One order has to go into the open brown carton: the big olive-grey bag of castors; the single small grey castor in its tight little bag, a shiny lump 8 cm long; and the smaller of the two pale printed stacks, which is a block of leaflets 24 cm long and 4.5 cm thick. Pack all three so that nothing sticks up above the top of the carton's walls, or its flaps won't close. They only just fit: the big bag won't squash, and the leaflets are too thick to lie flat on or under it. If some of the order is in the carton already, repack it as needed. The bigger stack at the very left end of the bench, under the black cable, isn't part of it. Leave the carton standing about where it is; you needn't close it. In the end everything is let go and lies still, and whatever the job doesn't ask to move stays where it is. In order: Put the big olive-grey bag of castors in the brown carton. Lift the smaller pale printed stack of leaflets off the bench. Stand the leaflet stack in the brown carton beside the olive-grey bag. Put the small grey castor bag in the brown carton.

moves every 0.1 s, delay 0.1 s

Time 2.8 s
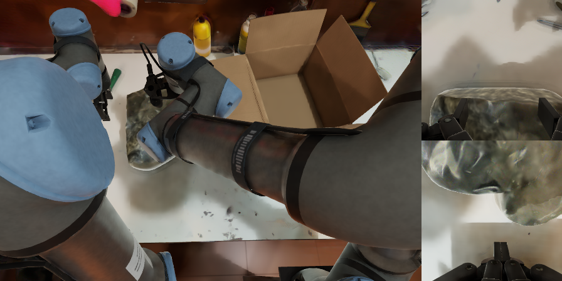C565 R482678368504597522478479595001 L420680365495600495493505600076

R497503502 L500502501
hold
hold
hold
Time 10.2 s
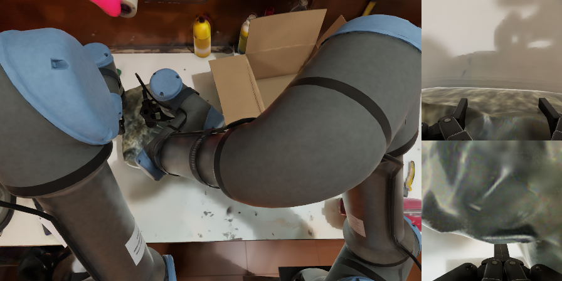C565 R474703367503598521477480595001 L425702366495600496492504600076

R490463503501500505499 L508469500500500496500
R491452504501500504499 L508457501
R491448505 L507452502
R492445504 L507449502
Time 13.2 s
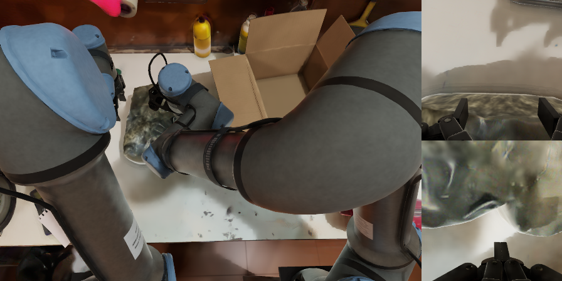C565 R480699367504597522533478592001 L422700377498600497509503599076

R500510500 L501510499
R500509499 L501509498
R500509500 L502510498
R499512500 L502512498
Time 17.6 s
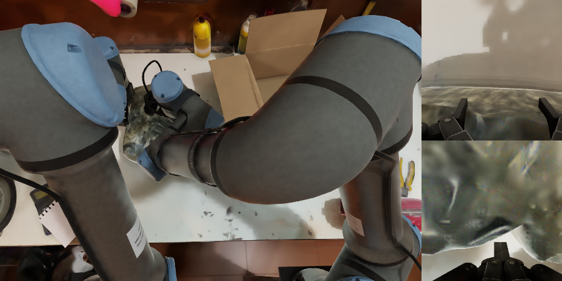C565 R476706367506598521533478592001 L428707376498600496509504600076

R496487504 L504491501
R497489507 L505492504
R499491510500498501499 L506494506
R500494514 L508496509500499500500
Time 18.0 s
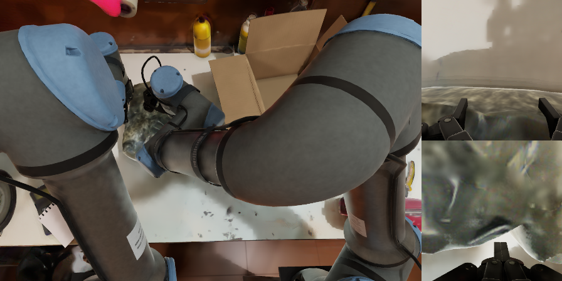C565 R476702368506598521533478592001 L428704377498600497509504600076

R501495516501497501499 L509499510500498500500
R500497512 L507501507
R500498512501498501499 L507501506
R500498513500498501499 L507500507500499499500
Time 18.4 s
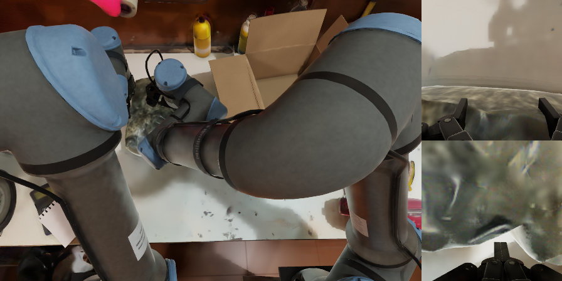C565 R478701372505597522531478592001 L429703380497600497507503600076

R500498512 L507501507
R500498510 L507501506500498499500
R500499510500498501499 L507501506
R500499512 L507500507
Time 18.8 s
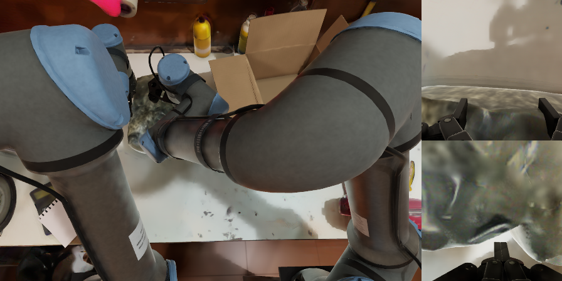C565 R479701376504597522529478593001 L431703383497600497505503600076

R500499511500497500499 L507501507499499499500
R500498510 L507501506
R500498510 L507501506
R500499508 L506501505500499500500
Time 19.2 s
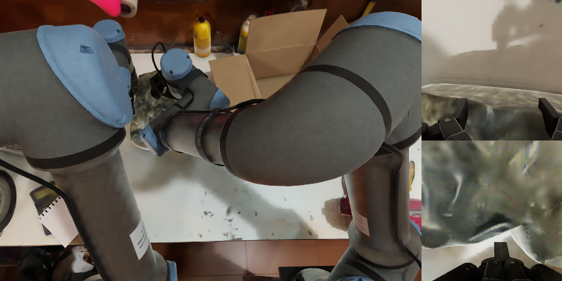C565 R480701380504598522527478594001 L432703386498600497503503600076

R499499508501499501499 L505501505
R499499507 L505501504
R500500507500498501499 L503501504
R501500506 L503501503
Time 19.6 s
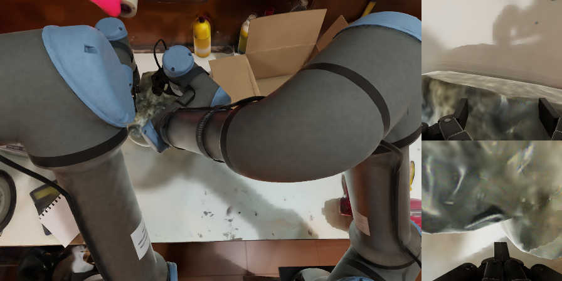C565 R480700383503597523526477594001 L433702388498600497502503600076

R501500505 L503501502500499500500
R501501504 L503501502
R501501503 L503501502
R501501503 L502501502
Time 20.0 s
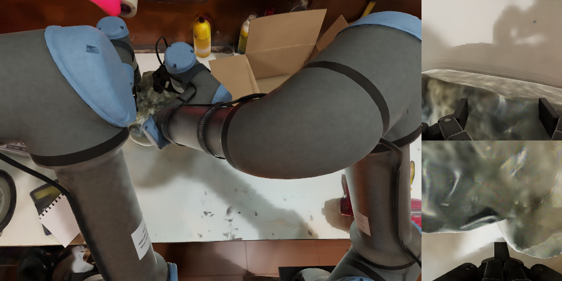C565 R481700384503597522525478594001 L434702389498600497501503600076

R501501503 L502501502
R501501503500499500499 L502501502
R501501502 L502502502499499499500
R501501502 L502502501
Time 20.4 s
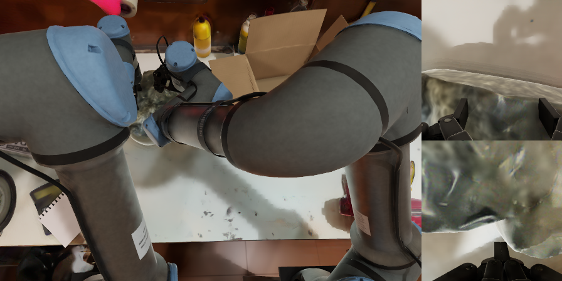C565 R481700385502597523525478594001 L434702390498600497501503600076

R500502503 L502502501
R500502503 L502501501
R500501503 L502501502
R501501502500499500499 L502501502
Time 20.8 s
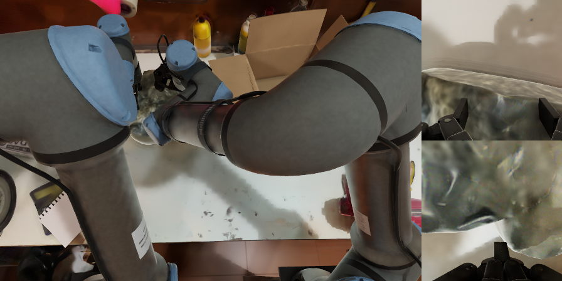C565 R481700386502597523525477594001 L435702390498600496500504600076

R501501502 L502501501
R500501502 L502501500
R500501502 L502502501500499500500
R501501502 L502501501
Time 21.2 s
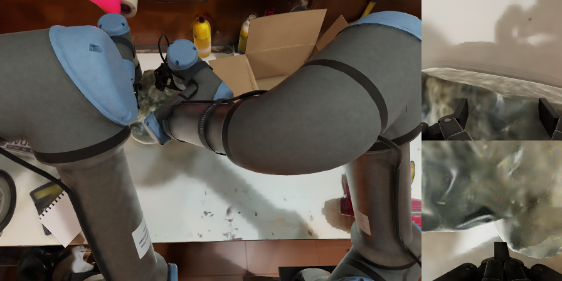C565 R482700387502597523524477594001 L435702391498600496500504600076

R501501502 L502501501
hold
hold
hold
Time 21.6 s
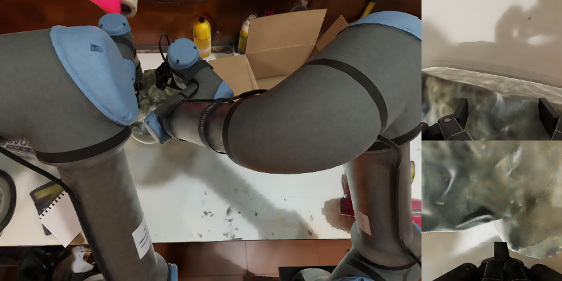C565 R482700388502597523524477594001 L435702391498600497499503600076

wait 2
R502500496 L493499502500500500490
R504499492 L486498504500500500490
R506498488 L480496506500501500485
R505496489 L480496507500501500494
R505497491500502499499 L486496509501504500489
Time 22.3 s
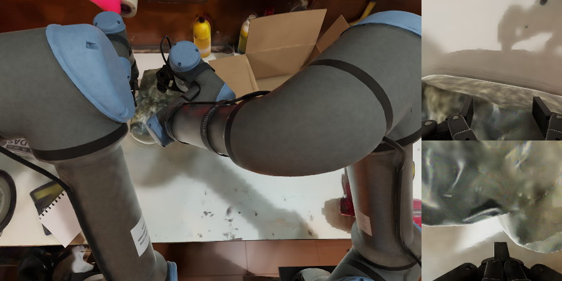C565 R484700385502597522524478595001 L431702393498600496500504600063

R503497493499504498499 L491498511501506499495
R503498494499505497499 L496498513502508499491
R502498495499506497499 L496498515502509499495
R502498495500506497499 L497498514502509499491
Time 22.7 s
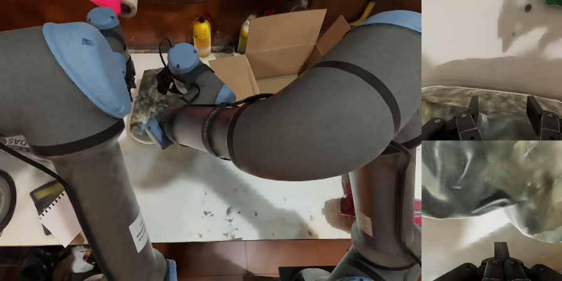C565 R485700382506598521528478594001 L428701396499600498508502600053

R502498495500506497499 L497498515502510498495
R501498497500503498499 L498499509501506499495
R500498499 L498500504
R499498501
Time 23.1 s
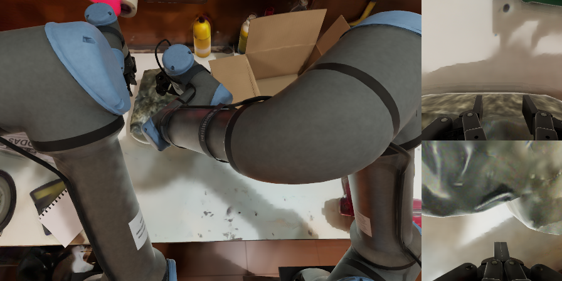C565 R486700381510597520532478592001 L428701401501600500518500598045

hold
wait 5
R500505501 L500505502
R499511503 L500511503
R500517504 L500516504
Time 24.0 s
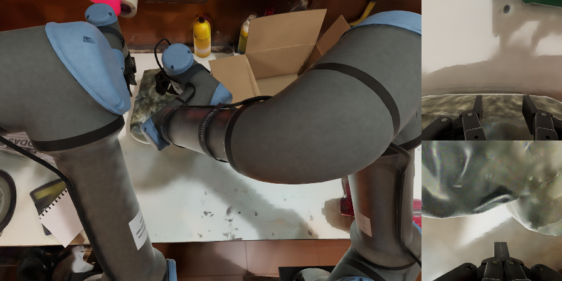C565 R485700381510597520532478592001 L428702401501600500518500598045

R500518504 L500516505
R500518504 L501515505
R499517504 L502514504
R497513504 L505510502
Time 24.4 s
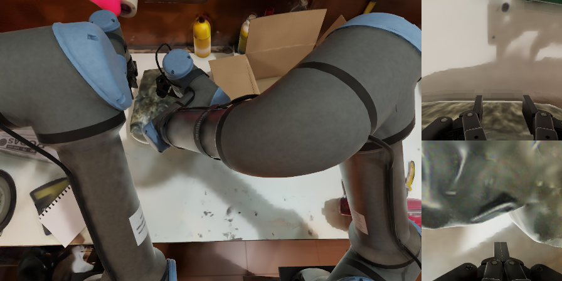C565 R485705382510597520532478592001 L427707402501600499518500598045

R494508503 L507506501
R492504503 L510502500
R491504502 L510502499
R493503501 L509501499
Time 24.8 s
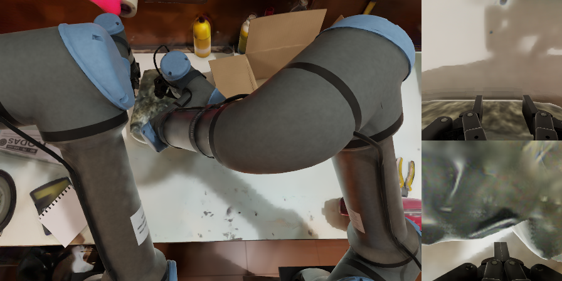C565 R483708384510597520532478592001 L430710402500600500518500598045

R495502500 L507501499
R496501500 L506501499
R496501501 L505500499
R496502501 L505500500
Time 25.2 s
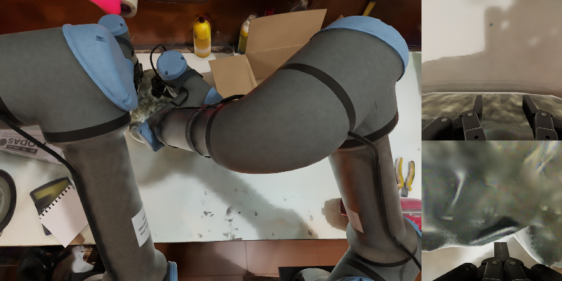C565 R481708384510597520532478592001 L432710402500600500518500598045

R496502500 L506500499
R496501500 L506500499
R497501499 L505500499
R497501499 L505500499
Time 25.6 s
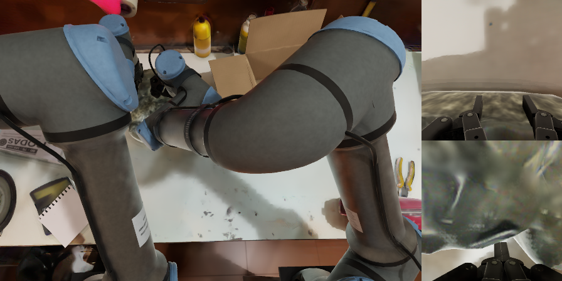C565 R480708385511597520532478592001 L432710402500600500517500598045

R498501499 L505500499
R498501499 L505500499
R498501499 L504500499
R498501500 L504500499
R498501500 L504500499
R498501499 L504500499
R498501499 L504500499
R498501499 L504500499
R498501500 L504500499
R498501500 L504500499
R502499499500495499499 L500500499
R507497498499489498499 L496500500
R507495498498480497499 L496500500
R505495499498475496499 L496499501
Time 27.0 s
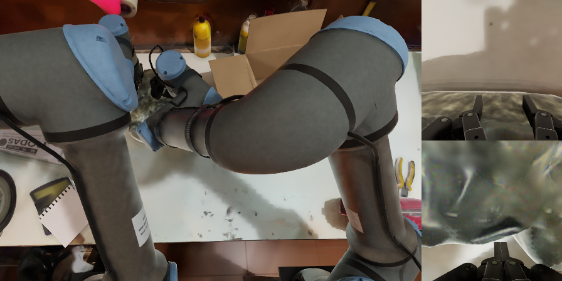C565 R481708384510597520527477594001 L432710402500600500518500598045

R499497500498480497499 L499499501
R495498500499489498499
R494499500499497499499 L502500501
R494501500 L503500500
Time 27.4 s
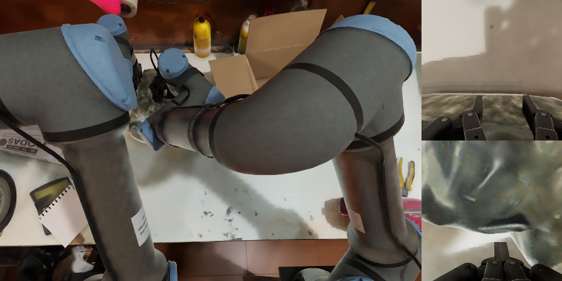C565 R481706384509597521502479598001 L431710402500600500518500598045

R496502500 L504500500
R495502500 L505500500
R495501500 L507500499
R494501500 L508500499
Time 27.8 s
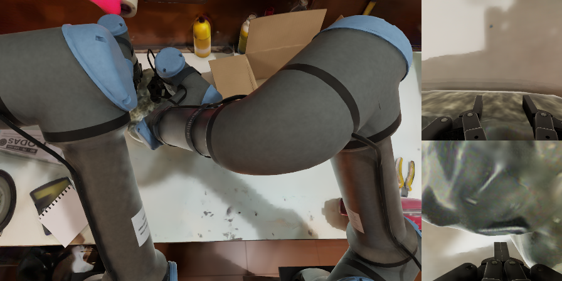C565 R479706385510597520502479598001 L432710402500600500517500598045

R495501500 L507500499
R496501500 L507500498
R496501500 L506500498
R496501500 L506500498
R496501500 L506500499
R496501499 L506500499
R496501499 L506500498
R496501499 L506500498
R496501500 L506500499
R496501500 L506500499
R496501499 L506500499
R496501499 L506500498
R496501499 L506500498
R500501498 L503500499
R503501496 L501501499
R504501496 L500501499
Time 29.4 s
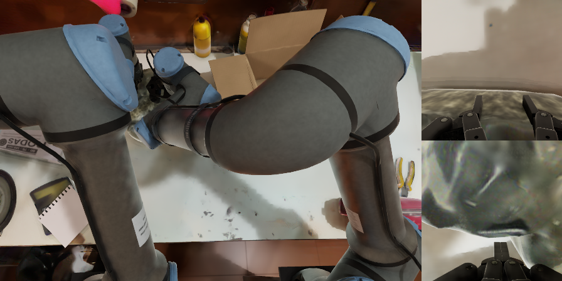C565 R479706385510597520502479598001 L432710402500600500517500599045

R505501496 L498501500
R506501497 L497501501
R507501497 L496501501
R505503498 L497501501
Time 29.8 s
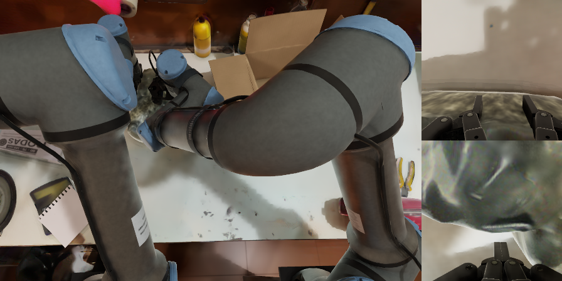C565 R481706383509597521502479598001 L431710402500600500518500598045

R503505498 L498501500
R501505498
R501506498 L500501501
R501507498 L500502500
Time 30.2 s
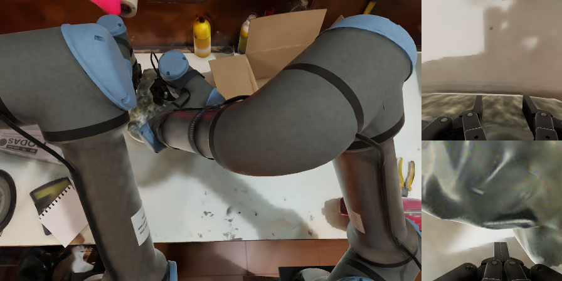C565 R481707383509597521502479598001 L431710402500600500518500598045

R501507498 L500502500
R499505498 L501501500
R498504499 L502501500
R498503499 L502501499
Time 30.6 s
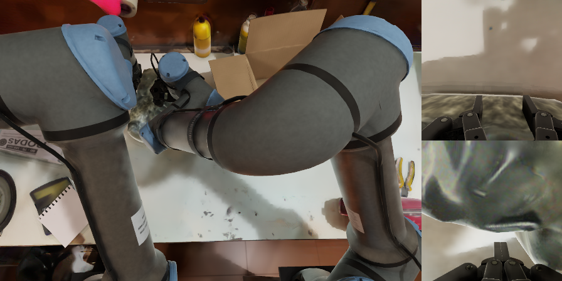C565 R481708383509597521502479598001 L431711402500600500518500598045

R498503499 L503500499
R498502499 L503500499
R498502500 L503500500
R498502500 L502500500
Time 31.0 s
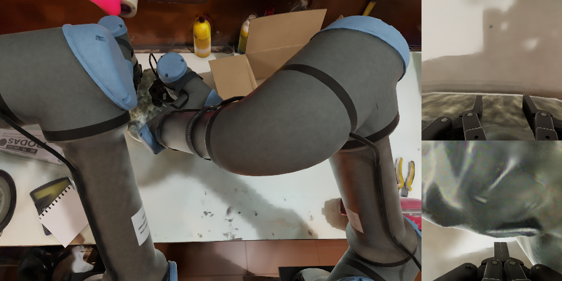C565 R480708383509597521502479598001 L431711402500600500518500598045

R498502499 L502500500
R498502499 L503500500
R498502500 L503500499
R497502500 L503500499
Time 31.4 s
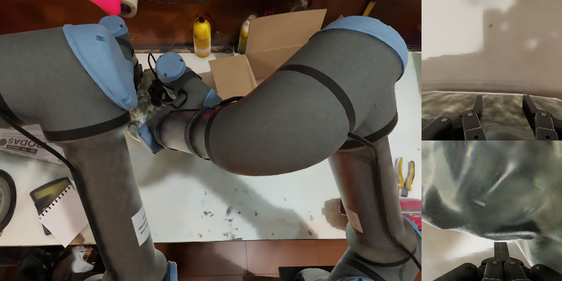C565 R480708383509597521502479598001 L432711402500600500518500598045

R497502500 L503500499
R497502500 L504499499
R496502500 L504499499
R496501500 L504500499
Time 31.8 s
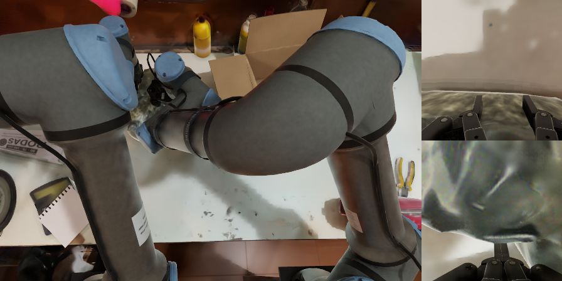C565 R479709383510597520502479598001 L432711402500600500518500598045

R496501500 L504500499
R497501499 L504499499
R497501499 L504500499
R497501499 L504500499
R497501499 L504500499
R497501499 L504500499
R497501499 L504500499
R497501499 L504500499
R497501499 L504500499
R497501499 L504500499
R497501500 L504500499
R497501500 L504500499
R497501500 L504500499
R497501500 L505500498
R497501500 L506500498500503499500
R497501501 L506499498500505499500
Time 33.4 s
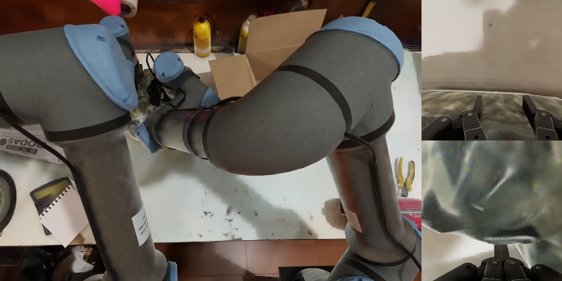C565 R479709383510597520502479598001 L432711402500600500518500598045

R496500501 L507499498500506499500
R496498501 L507497497499504499500
R496496501 L507496497
R496494501 L507494497
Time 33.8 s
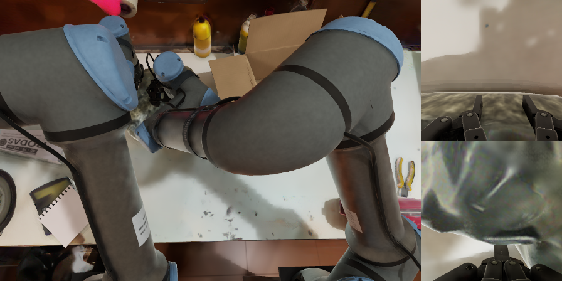C565 R479709383510597520502480598001 L432711402500600500522500597046

R496492501 L506493499
R495491502 L506492500
R495491502 L505492500
R495491502 L505492499
